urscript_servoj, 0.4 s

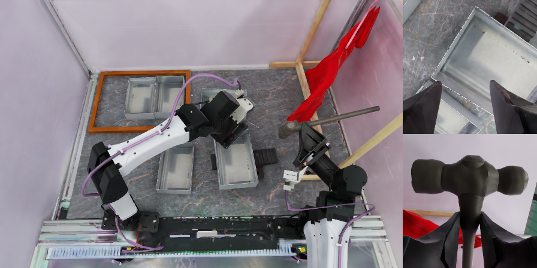R joints -13 17 20 9 -54 -96, 229 -235 326, 74 67 11, -26 12 96, 26. L joints -53 95 90 -46 -3 -2, 260 -21 223, 42 -46 -78, -76 -65 -2, 59. Camera -165 30 998, 48 4 -88, 5 -100 -2
servoj([-0.2219, 0.3054, 0.3526, 0.1546, -0.9402, -1.6773]) # right
rq_move(181) # right
servoj([-0.9204, 1.6577, 1.5674, -0.8115, -0.0609, -0.0316]) # left
rq_move(84) # left

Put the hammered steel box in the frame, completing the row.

servoj([-0.2264, 0.3063, 0.3553, 0.1934, -0.9456, -1.6848]) # right
rq_move(255) # right
servoj([-0.7415, 1.8184, 1.5951, -0.6952, 0.4262, 0.5880]) # left
rq_move(82) # left
